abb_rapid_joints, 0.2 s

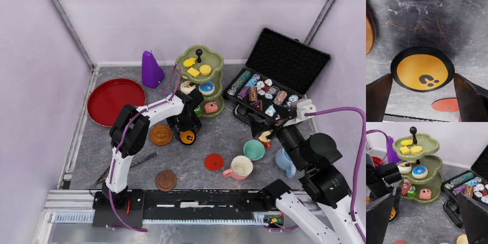R joints 30 26 52 -24 8 2, 200 -214 378, 93 37 4, 37 -93 -4, 87. L joints -42 122 93 -59 -5 -65, 289 27 37, 8 3 -100, 40 -91 1, 81. Camera -163 5 954, 49 4 -87, 2 -100 -3
T_ROB_R: MoveAbsJ [29.7,25.5,51.9,-23.8,8.3,2.5], vmax, fine, tool0;
T_ROB_R: g_MoveTo 87.0;
T_ROB_L: MoveAbsJ [-41.5,122.1,93.3,-58.8,-4.9,-65.2], vmax, fine, tool0;
T_ROB_L: g_MoveTo 81.3;

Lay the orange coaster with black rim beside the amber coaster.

T_ROB_L: MoveAbsJ [-40.5,122.7,91.9,-56.4,-5.0,-64.3], vmax, fine, tool0;
T_ROB_L: g_MoveTo 70.8;
